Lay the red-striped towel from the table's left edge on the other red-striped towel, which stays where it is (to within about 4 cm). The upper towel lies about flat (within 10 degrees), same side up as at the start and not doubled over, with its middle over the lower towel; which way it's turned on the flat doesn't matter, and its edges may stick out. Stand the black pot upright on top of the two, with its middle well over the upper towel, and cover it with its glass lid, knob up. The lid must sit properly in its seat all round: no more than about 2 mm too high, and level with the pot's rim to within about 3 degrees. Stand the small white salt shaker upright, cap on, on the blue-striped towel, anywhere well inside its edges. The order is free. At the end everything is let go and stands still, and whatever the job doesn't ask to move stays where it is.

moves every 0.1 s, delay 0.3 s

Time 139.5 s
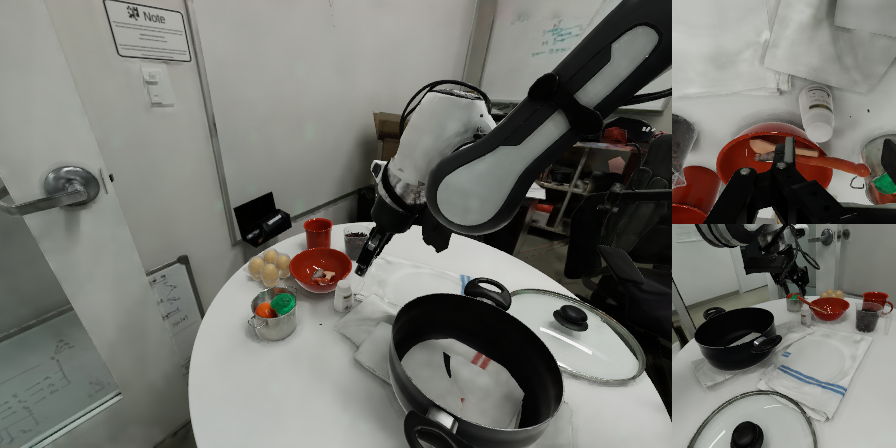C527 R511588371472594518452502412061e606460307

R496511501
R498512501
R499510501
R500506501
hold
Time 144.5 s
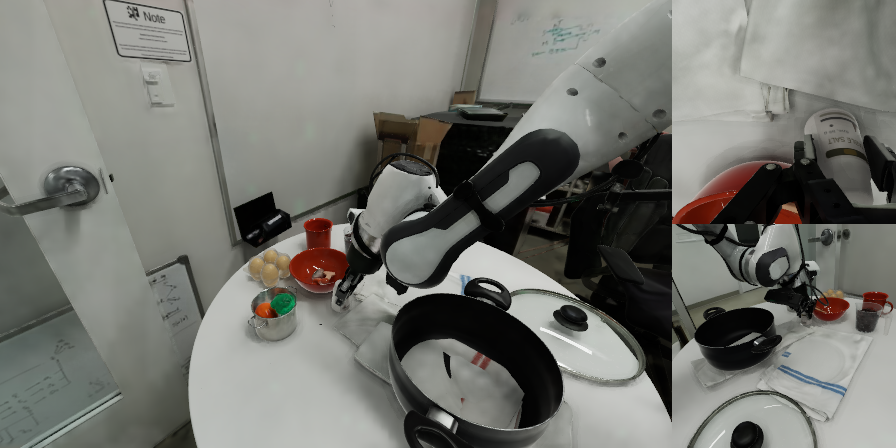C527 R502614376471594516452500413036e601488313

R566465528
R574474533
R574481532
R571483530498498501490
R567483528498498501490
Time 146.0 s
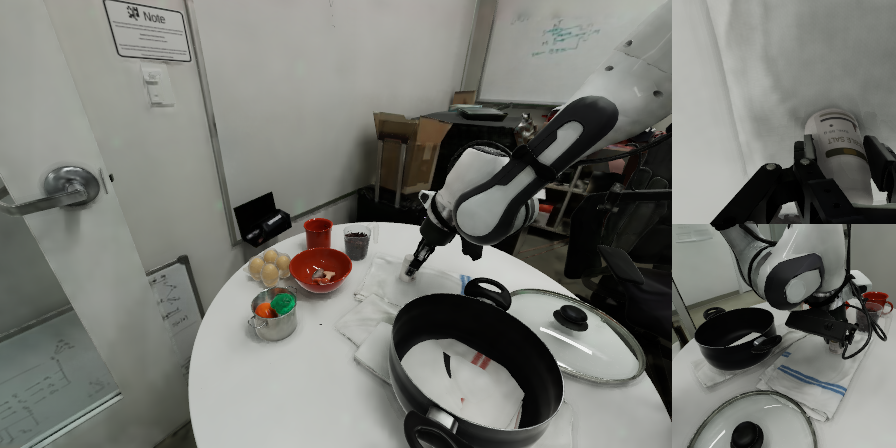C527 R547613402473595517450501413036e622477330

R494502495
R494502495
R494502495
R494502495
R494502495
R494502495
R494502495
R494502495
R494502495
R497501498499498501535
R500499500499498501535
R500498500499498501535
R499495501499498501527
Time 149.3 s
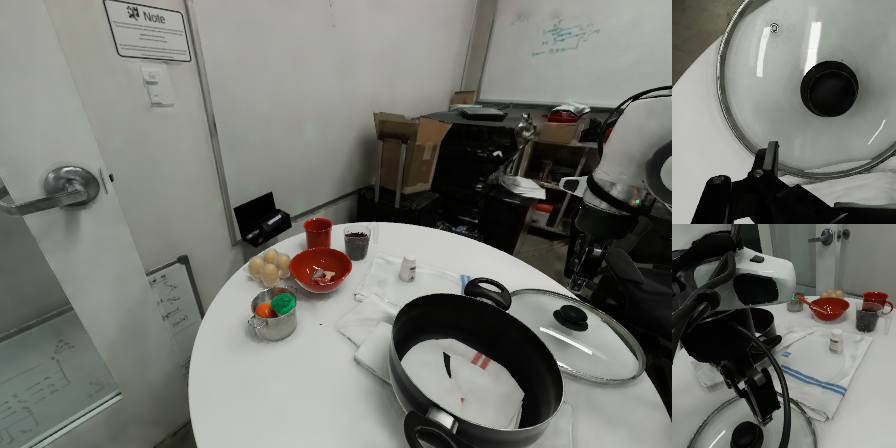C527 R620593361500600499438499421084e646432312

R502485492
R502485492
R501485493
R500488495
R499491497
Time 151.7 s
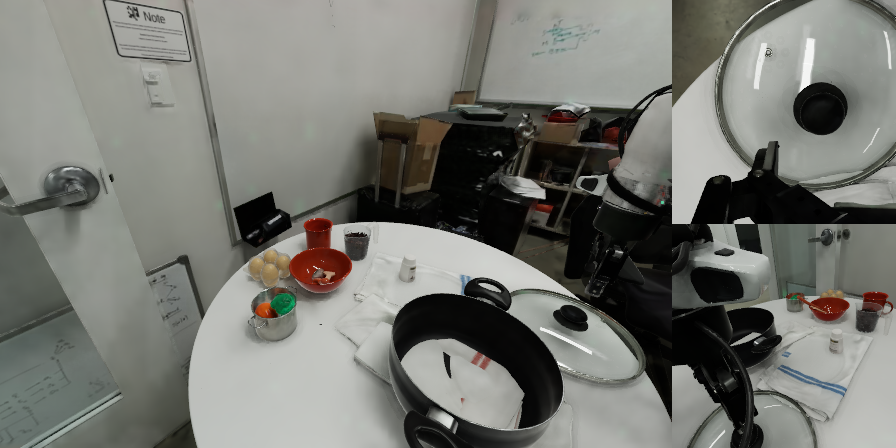C527 R621590359500600500438499421084e648430310

R501543501
R500539502
R500533503
R500529504
R500519504
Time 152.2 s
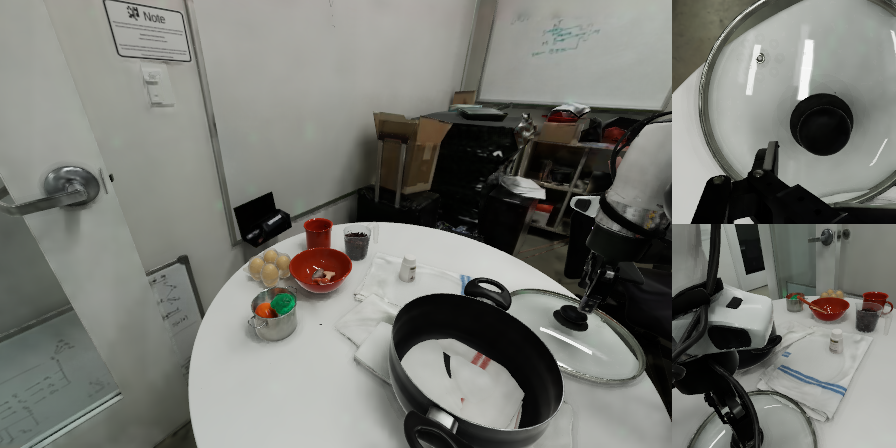C527 R621603358499600499438498422084e645438318

R501511504
R501504504
R502500503
R502499503
R503499502
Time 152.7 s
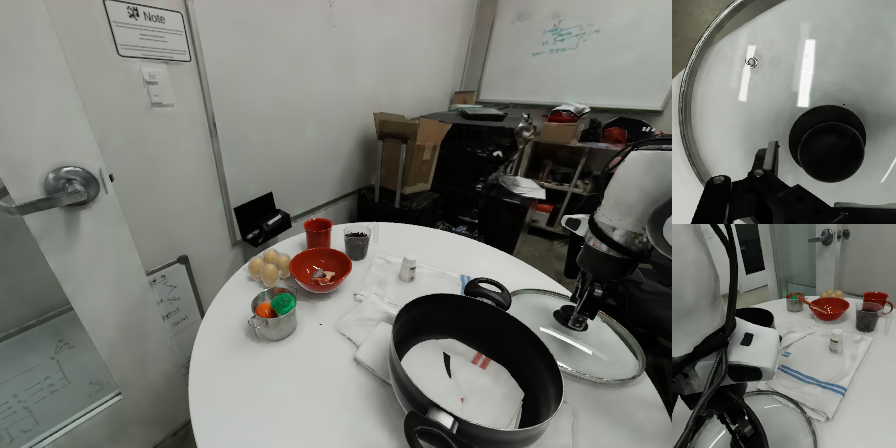C527 R621610358498600499438498422084e642444323

R502500501501500498460
R501500500501500499460
R500500500501500499460
R500500499500500500460
R501500499500500500460
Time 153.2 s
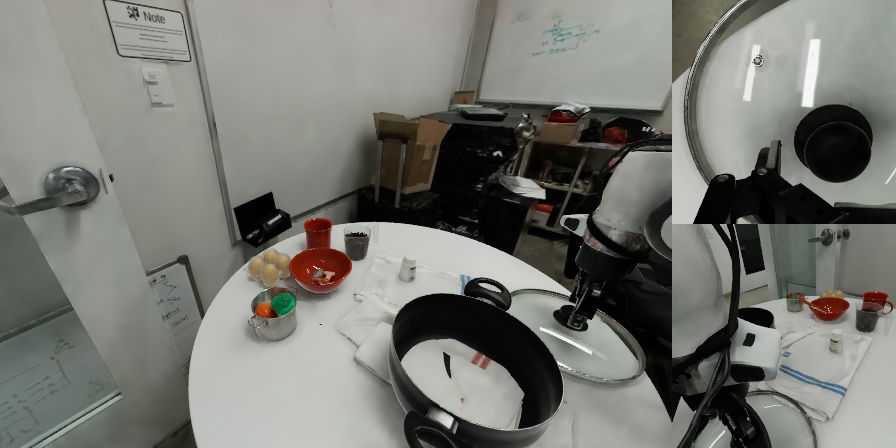C527 R621610359500600500438500421071e641445323

R502500499500500500460
R501500499500500500460
R501500499500500500460
R501500499500500500460
hold
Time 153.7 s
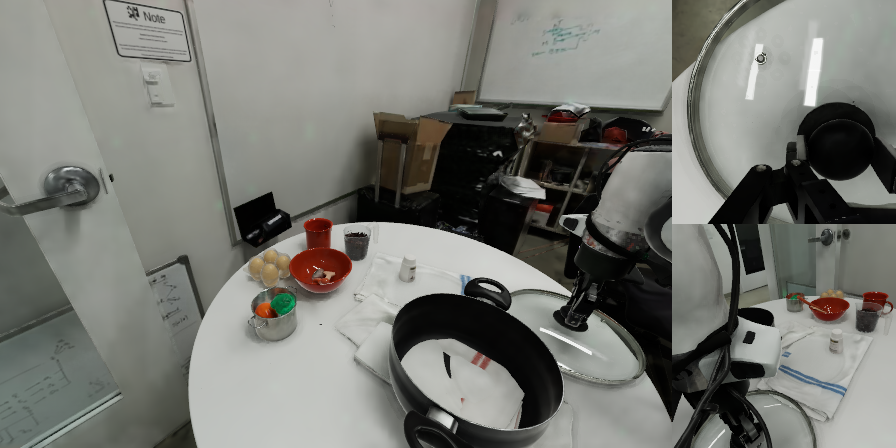C527 R621610359500600500438500421046e640445322

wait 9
R501484499
R501468499
R501444499
R500422501
R497405501
R495397499
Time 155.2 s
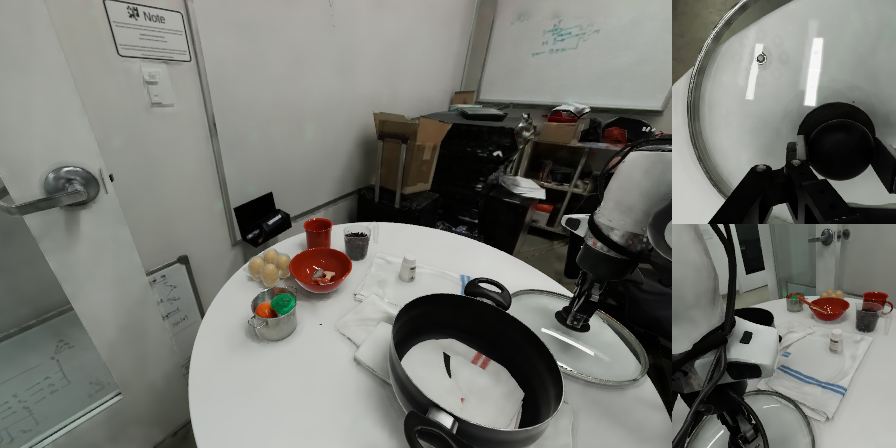C527 R622608358500600500438500421046e642441319

R480406489
R465418479
R446442469
R433461464
R426476463
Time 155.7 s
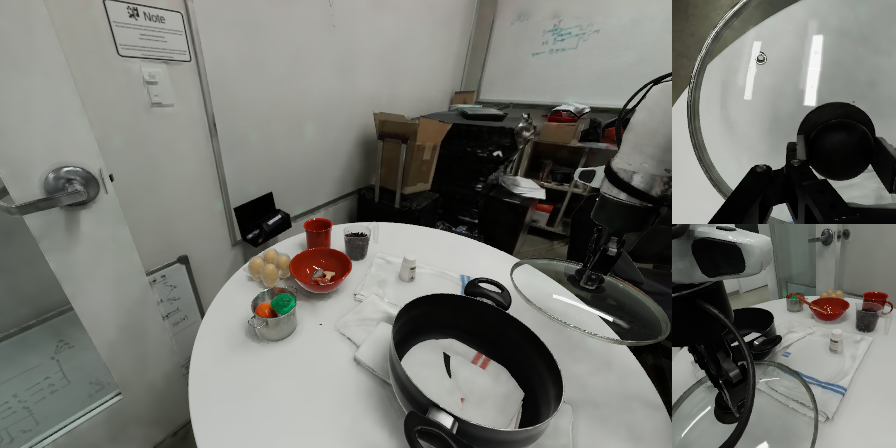C527 R617581358500600500438501421046e648426303

R423484464
R423487468
R422488473
R420491477
R419493478
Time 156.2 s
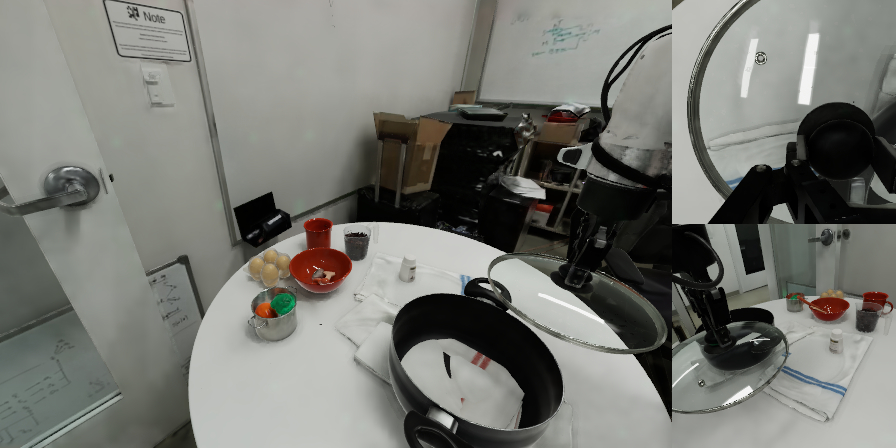C527 R593574343500600500439500421046e644421292

R418496478
R417497477
R427497481
R437496486
R458495495
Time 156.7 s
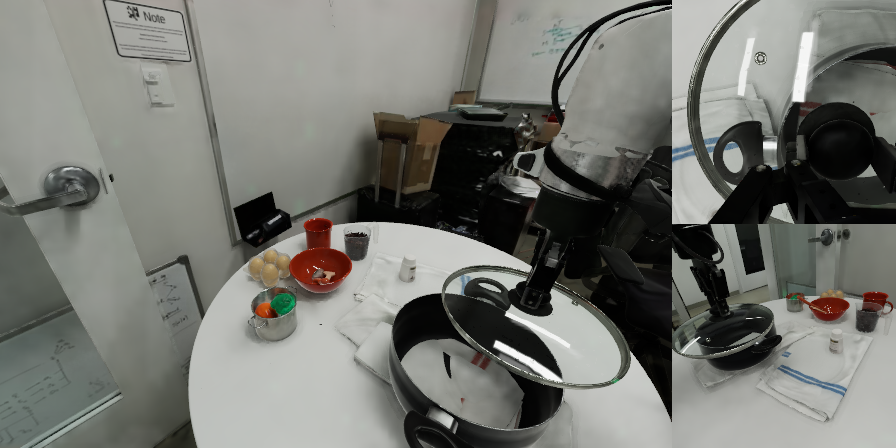C527 R564574329499600500439500421046e635424291

R474493503
R485492507
R490490508
R491489507
R492489507
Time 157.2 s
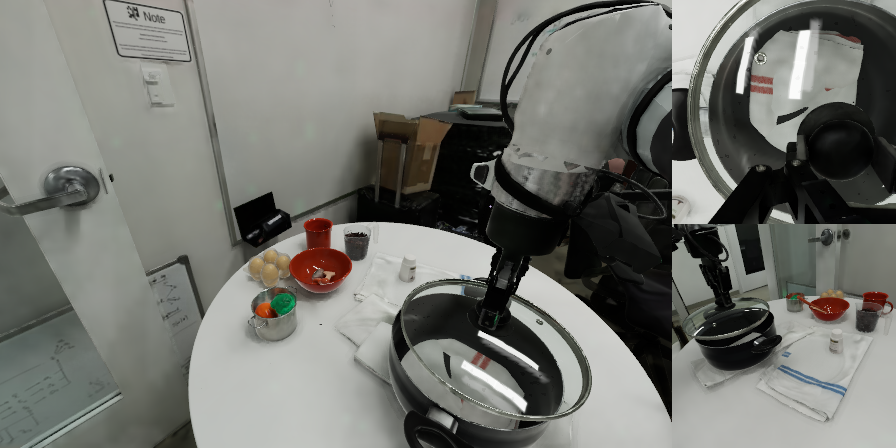C527 R553576325499600499438499421046e628428292

R492490506
R494492503
R497495500
R500498498
R502499498
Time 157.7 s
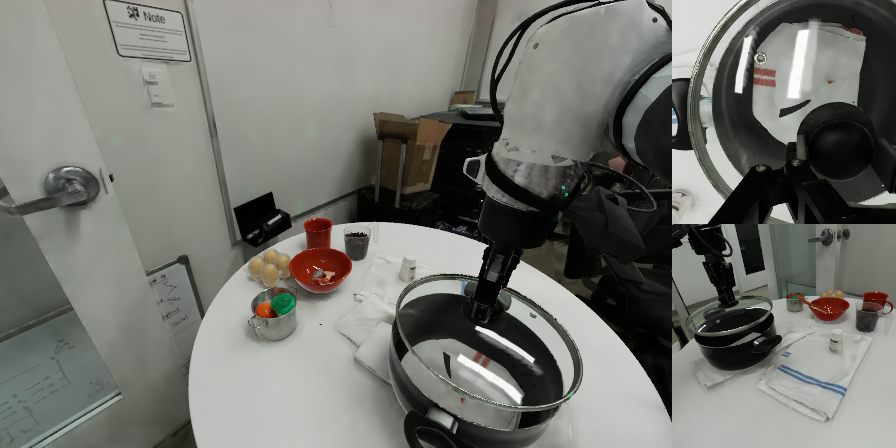C527 R550573328500600501438501421046e628428292

R503500499
R502500500
R502500499
R502500499
R502500498
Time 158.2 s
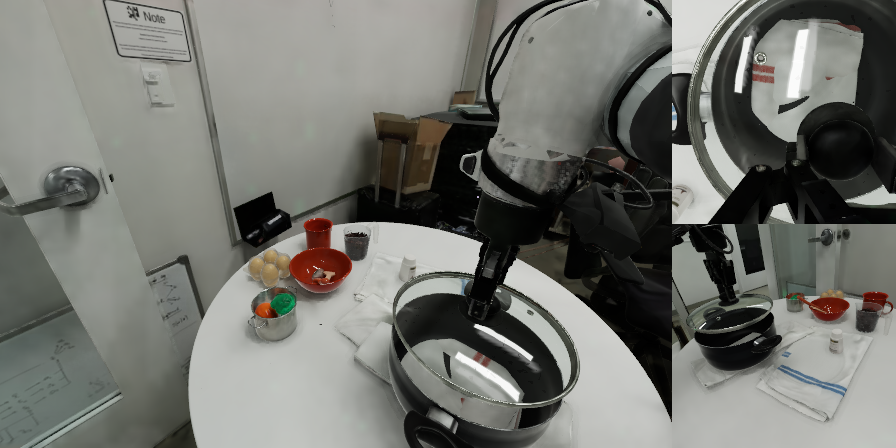C527 R550573327500600500438500421046e628428292

R502500498
R502500499
hold
hold
hold
R499507501
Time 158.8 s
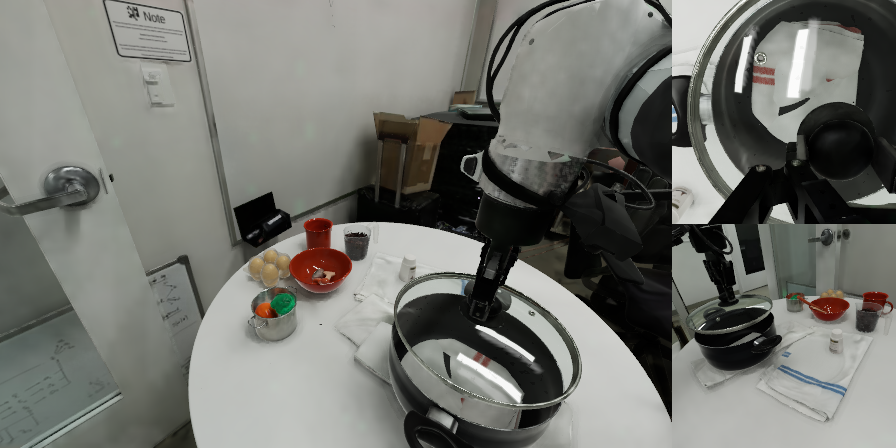C527 R551573327501600500438500421046e628428293

R498517501
R497523501
R496528502
R496524503
R495519503
R494513503
R492508503
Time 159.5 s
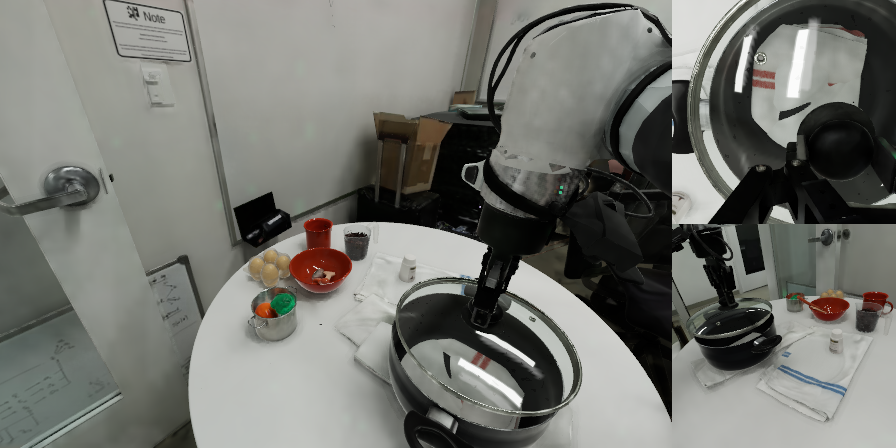C527 R552577327501600500439501421046e627429294

R492507503
R492507503
R493507503
R494506502
R496504502
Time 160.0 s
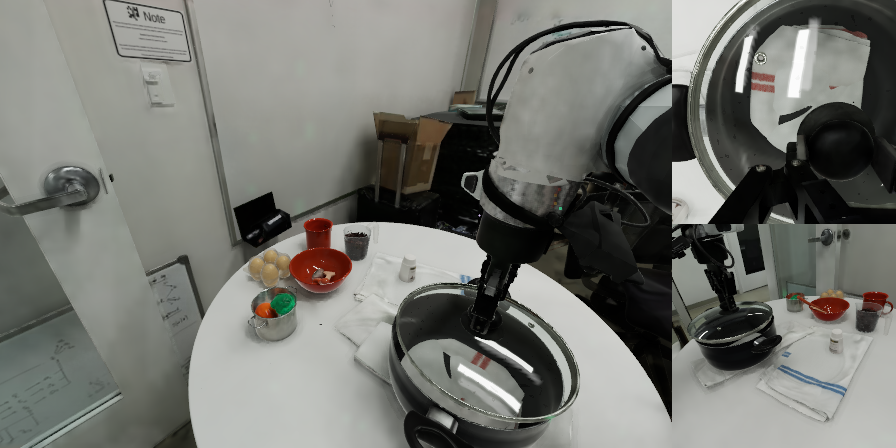C527 R551579327500600500438500421046e625431295

R498502501
hold
hold
R501498500
R501498500
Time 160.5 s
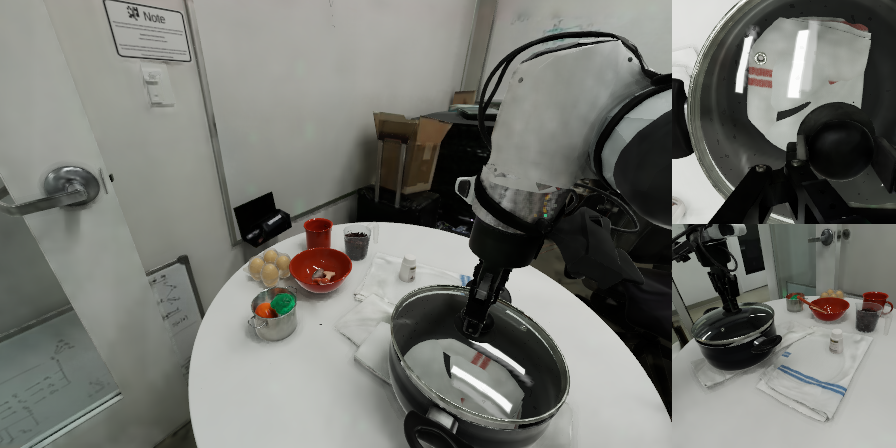C527 R550581327500600500438500421046e624432296

R501498500
R501498500
R501498500
R501498500
R501498500
R501498500
R501501500
R501505500
R501508500
R501511499
R501514499
R500516498
R500514498
R499511498
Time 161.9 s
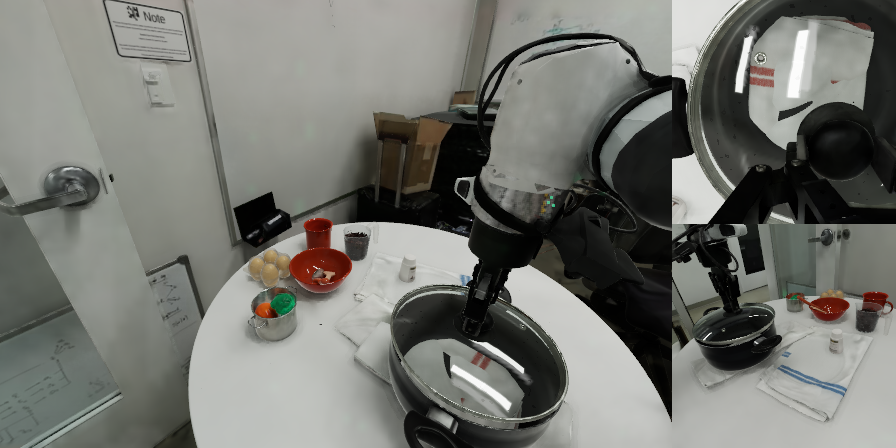C527 R550582328500600501438501421046e623433296

R499508499
R498506499
R498505500
R498505499
R499504500
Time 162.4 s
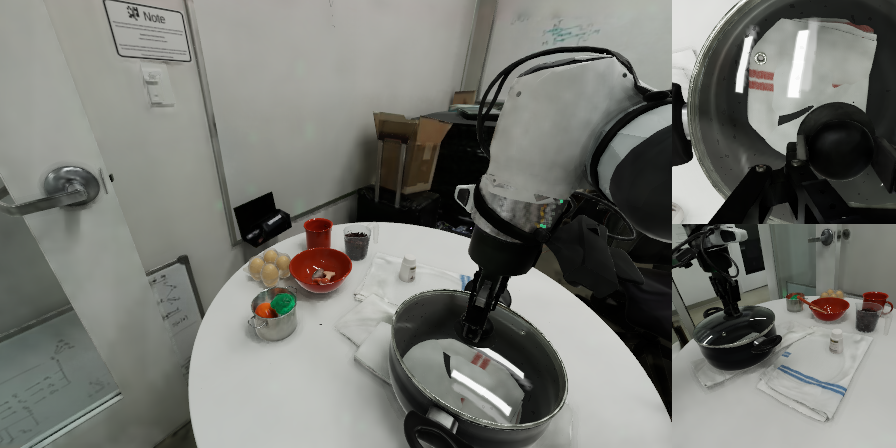C527 R551584328500600500438501421046e622434297

R499503500
hold
hold
hold
hold
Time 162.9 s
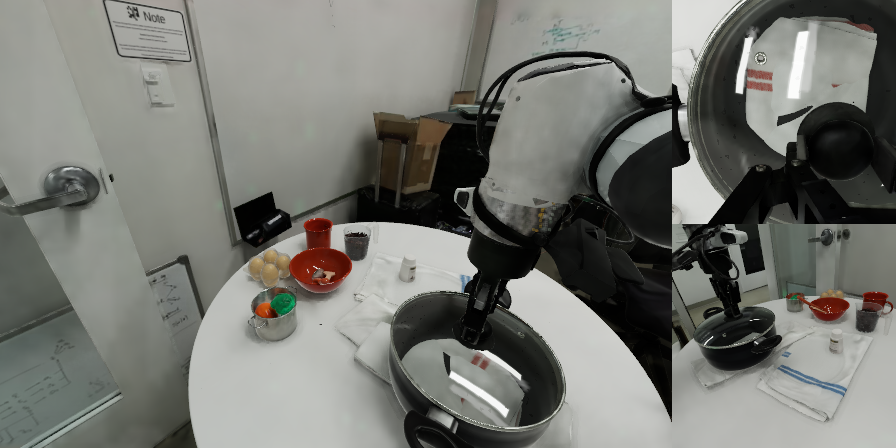C527 R550585327500600500438501421046e622434297

R500500500499500500528
R500499500499500500528
R500498500499500500528
R501498499499500500521
R504488497499500499512
R505478496
R507457495
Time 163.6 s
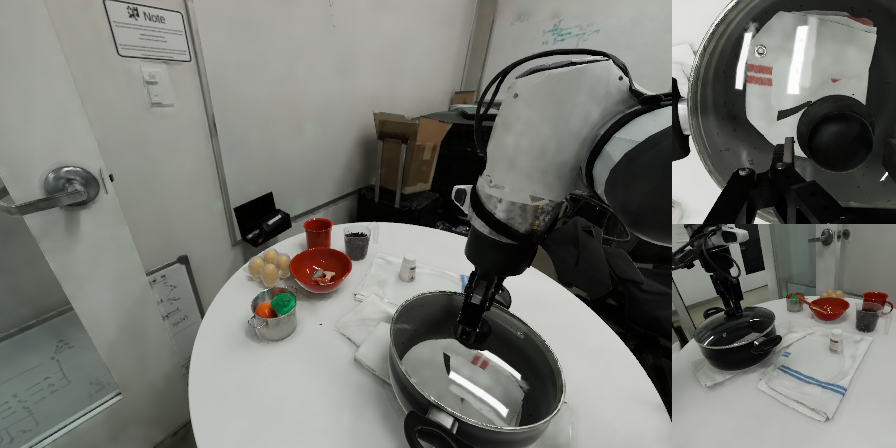C527 R549584328499600501438500421071e622434296

R510439493
R518430488
R526428483497499498500
R532442479497499498500
R534456478497498498500
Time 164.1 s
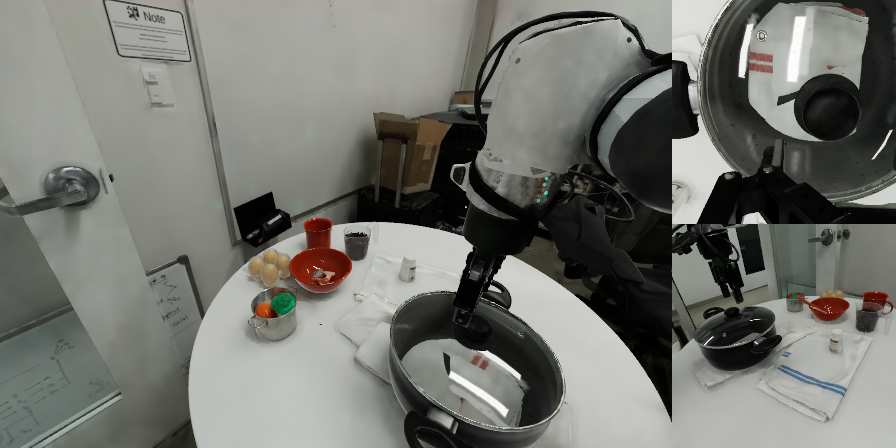C527 R546572329499600502437501422075e627429292

R531476481497498498500
R526490485497498498500
R521498488497499498500
R518502490497499498500
R516502491496499498500
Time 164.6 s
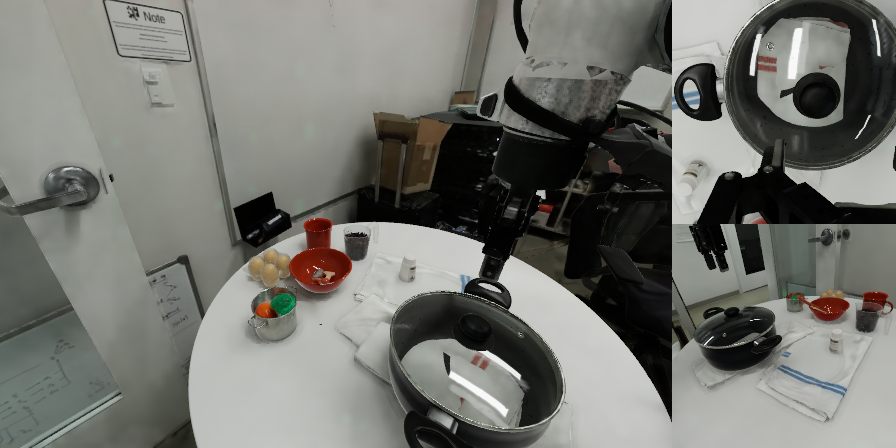C527 R551555326499600503437501422075e637420283

R514501492497499499500
R512499493497499499500
R509498495
R505497497
R502498499
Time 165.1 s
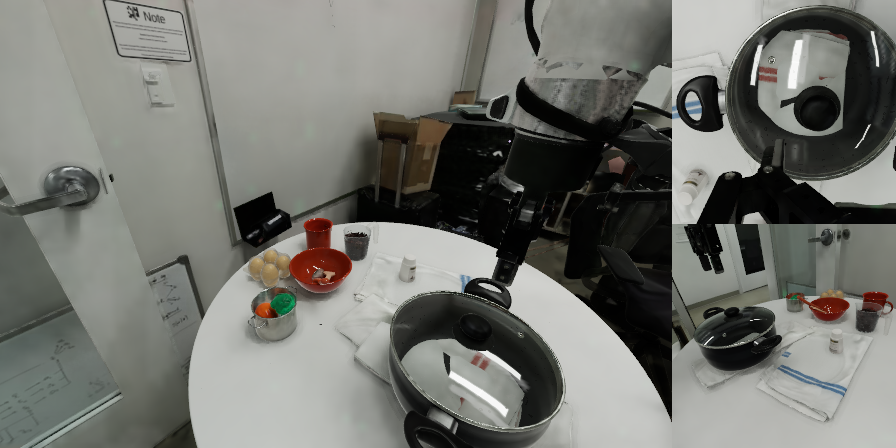C527 R554556324500600501438500422075e639419282

hold
hold
hold
R499501501
R499501501
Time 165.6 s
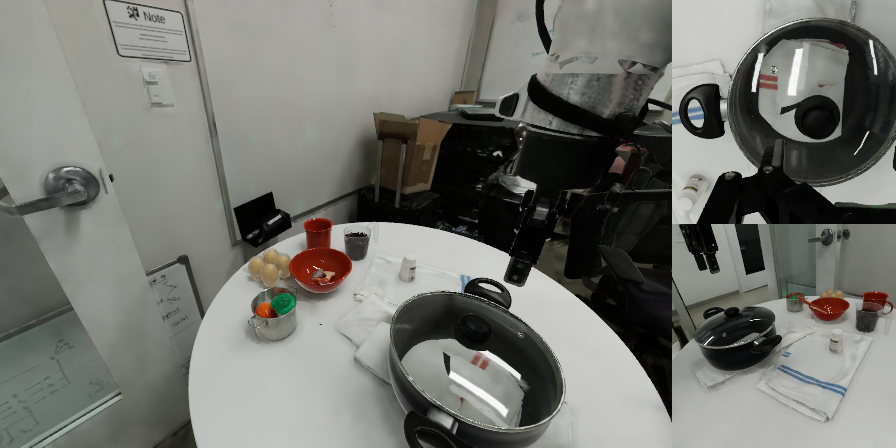C527 R555555323500600500438500421075e640419281

R498501501
R498501501
R498501500
R498501500
R498501500
R498501500
R498501500
R498501500
R498501500
R498501501
R498501501
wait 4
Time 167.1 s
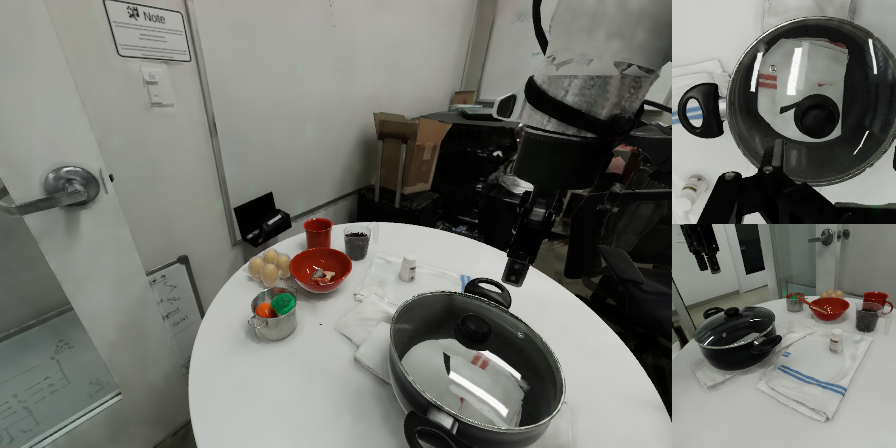C527 R555555324500600500438500421075e640419281

done
